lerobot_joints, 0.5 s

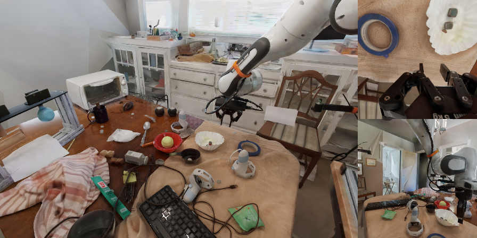R joints -9 42 -18 -105 20 146 42, 578 -280 106, 1 -1 -100, 99 16 1, 42. Camera 386 519 616, 45 -73 -52, -85 -52 0
{"j1.pos": -8.6, "j2.pos": 41.9, "j3.pos": -17.9, "j4.pos": -105.2, "j5.pos": 19.9, "j6.pos": 146.1, "j7.pos": 42.2, "grip.pos": 48}

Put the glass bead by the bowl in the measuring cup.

{"j1.pos": -15.4, "j2.pos": 43.7, "j3.pos": -17.0, "j4.pos": -103.9, "j5.pos": 20.3, "j6.pos": 145.3, "j7.pos": 35.5, "grip.pos": 47}
